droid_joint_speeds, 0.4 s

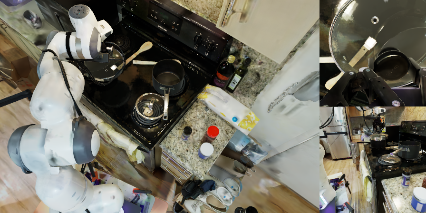R joints 33 8 -8 -102 2 125 6, 603 289 195, 22 12 -97, -34 94 4, 55. Camera 76 -239 1007, 42 17 -89, 39 -92 1

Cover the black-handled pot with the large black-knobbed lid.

[0.00, 0.39, 0.16, 0.50, 0.10, 0.03, -0.39, 0.84]
